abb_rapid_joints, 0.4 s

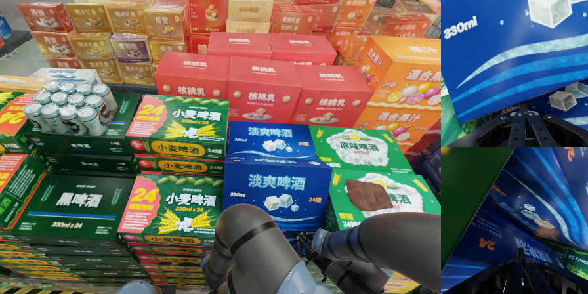R joints -119 -97 -154 -142 216 -57, 264 -299 961, 82 48 -32, -58 69 -44, 0. L joints -152 -136 -143 59 143 -14, 274 -97 959, 92 -3 -39, -17 -93 -33, 0. Camera -88 29 1857, 67 -1 -74, 1 -100 2
T_ROB_R: MoveAbsJ [-119.3,-97.5,-153.9,-142.2,215.5,-56.6], vmax, fine, tool0;
T_ROB_R: g_MoveTo 0.0;
T_ROB_L: MoveAbsJ [-152.2,-136.3,-142.6,58.7,143.0,-13.6], vmax, fine, tool0;
T_ROB_L: g_MoveTo 0.0;

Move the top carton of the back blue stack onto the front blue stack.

T_ROB_R: MoveAbsJ [-119.5,-99.2,-155.1,-137.4,215.0,-55.7], vmax, fine, tool0;
T_ROB_R: g_MoveTo 0.4;
T_ROB_L: MoveAbsJ [-152.4,-137.4,-142.3,59.8,143.4,-13.9], vmax, fine, tool0;
